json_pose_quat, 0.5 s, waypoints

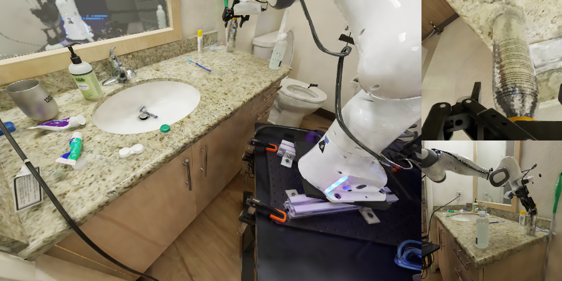R 357 -830 133, 19 -45 -87, 92 39 0, 88. Camera 301 341 369, 9 -69 -71, -99 -17 4
{"arm": {"position": [0.357, -0.830, 0.133], "rotation": [0.211, 0.533, 0.808, -0.138], "gripper": 0.088}}

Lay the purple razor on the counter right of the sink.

{"arm": {"position": [0.330, -0.774, 0.206], "rotation": [0.214, 0.532, 0.807, -0.141]}}
